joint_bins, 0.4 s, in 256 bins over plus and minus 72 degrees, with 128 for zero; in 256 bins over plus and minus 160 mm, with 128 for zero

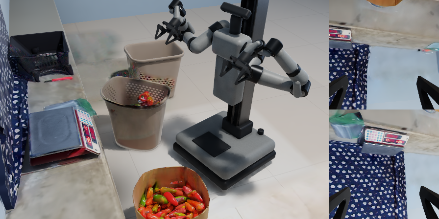R joints 32 71 114 -140 26 -69 -92, 318 -250 853, 79 2 -61, -1 100 1, 89. L joints 34 71 113 -142 25 -69 -90, 321 244 835, 77 -1 -64, 3 100 1, 89. Torso joints 280. Base. Camera 1381 1133 1594, -51 -65 -56, -79 62 0

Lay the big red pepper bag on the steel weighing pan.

128 128 128 128 128 128 128 253 128 128 128 128 128 128 128 252 128 143 126 130
